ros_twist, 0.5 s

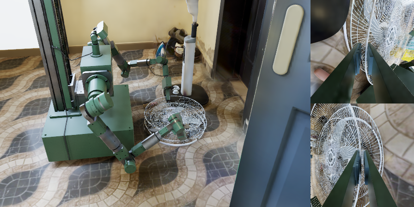R 499 -147 106, 38 50 -78, 8 -86 -51, 7. L 466 257 102, -1 -64 -77, 5 -77 63, 11. Camera 123 -1551 1311, 11 82 -56, 99 -14 0

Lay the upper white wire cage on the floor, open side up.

right_twist: {linear: {x: -0.001, y: -0.002, z: 0.024}, angular: {x: 0.00, y: 0.00, z: -0.01}}
right_gripper: {position: 0.000}
left_twist: {linear: {x: -0.001, y: -0.004, z: 0.025}, angular: {x: 0.00, y: 0.00, z: 0.00}}
left_gripper: {position: 0.000}
